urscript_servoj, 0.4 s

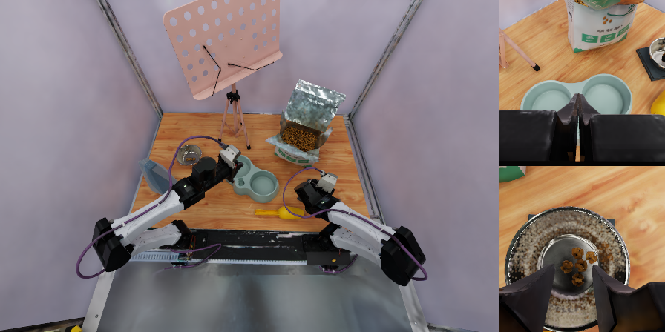R joints 39 53 21 -32 51 55, 206 -286 53, 71 -42 -56, -50 -87 3, 44. L joints -46 55 41 0 -2 0, 250 59 237, 71 -67 -24, -69 -72 -2, 0. Camera -177 9 941, 51 2 -86, 2 -100 -1
servoj([0.6865, 0.9204, 0.3614, -0.5549, 0.8901, 0.9675]) # right
rq_move(122) # right
servoj([-0.7941, 0.9675, 0.7215, 0.0034, -0.0396, 0.0075]) # left
rq_move(255) # left

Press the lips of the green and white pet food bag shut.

servoj([0.6856, 0.9138, 0.3598, -0.5346, 0.8842, 0.9605]) # right
rq_move(123) # right
servoj([-0.9558, 1.2084, 0.8539, 0.2221, -0.2248, -0.0302]) # left
